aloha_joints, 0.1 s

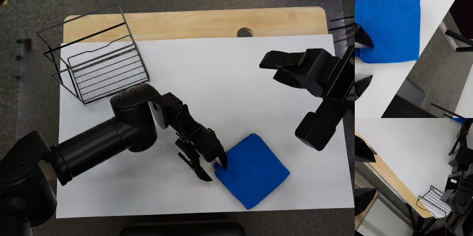R joints 50 -104 -46 -123 9 -12 41, 441 -196 300, 40 44 -81, 38 72 58, 41. L joints -49 18 -82 -76 3 -5 -72, 255 -94 35, -56 -44 -70, -61 79 0, 42. Camera 204 6 990, 20 -1 -98, -4 -100 0
[-0.852, 0.321, -1.425, -1.326, 0.060, -0.096, -1.265, 0.44, 0.864, -1.813, -0.797, -2.148, 0.152, -0.204, 0.708, 0.43]

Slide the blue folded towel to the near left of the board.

[-0.848, 0.313, -1.428, -1.302, 0.055, -0.113, -1.260, 0.42, 0.864, -1.813, -0.797, -2.148, 0.152, -0.204, 0.708, 0.43]
